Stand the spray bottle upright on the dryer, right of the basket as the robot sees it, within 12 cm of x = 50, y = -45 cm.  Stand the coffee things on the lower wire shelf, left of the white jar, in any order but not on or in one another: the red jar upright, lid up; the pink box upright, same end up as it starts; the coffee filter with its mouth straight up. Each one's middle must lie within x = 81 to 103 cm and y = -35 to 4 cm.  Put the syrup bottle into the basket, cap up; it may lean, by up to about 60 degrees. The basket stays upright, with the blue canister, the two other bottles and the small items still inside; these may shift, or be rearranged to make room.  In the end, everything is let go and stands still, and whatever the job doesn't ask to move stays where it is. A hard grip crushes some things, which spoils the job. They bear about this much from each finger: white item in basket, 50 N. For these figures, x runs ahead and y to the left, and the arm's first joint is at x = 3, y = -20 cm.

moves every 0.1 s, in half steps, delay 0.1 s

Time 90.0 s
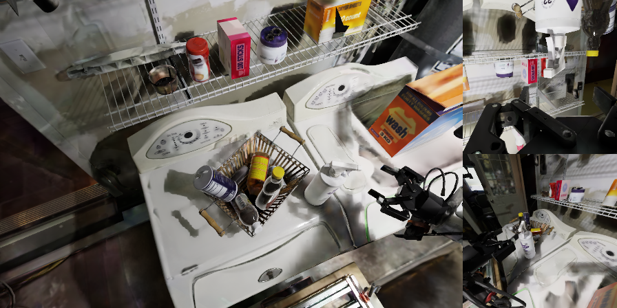C560 R596657317422505562438499422084e591600184

hold
hold
hold
hold
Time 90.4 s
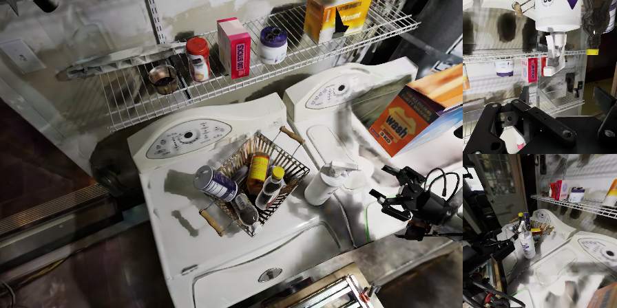C560 R596656317422505562438499422084e591600184

hold
hold
hold
hold
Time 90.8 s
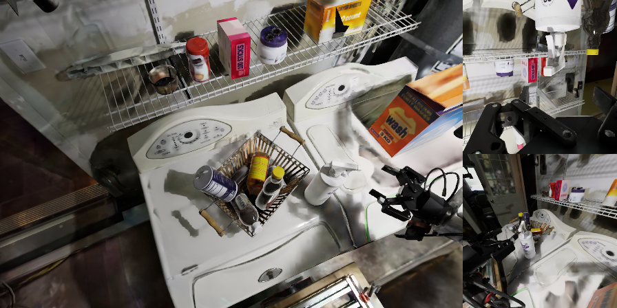C560 R596656317422505562438499422084e591600184

hold
hold
hold
hold
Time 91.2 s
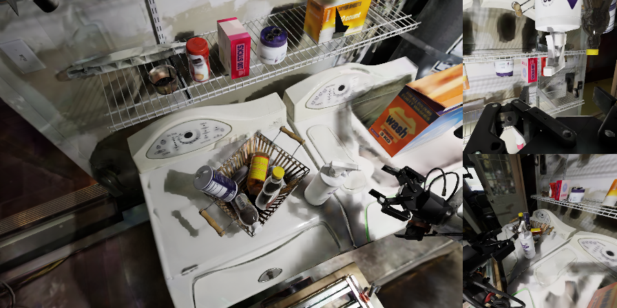C560 R596656317422505562438499422084e591600184

hold
hold
hold
hold
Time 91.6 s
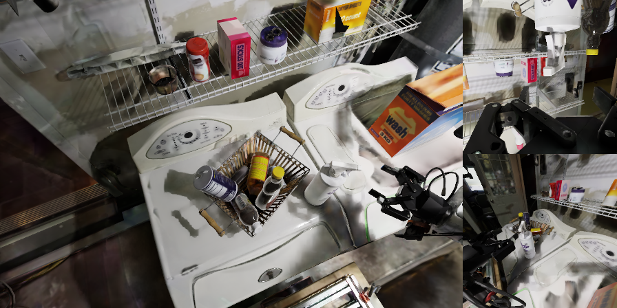C560 R596656317422505562438499422084e591600184

done
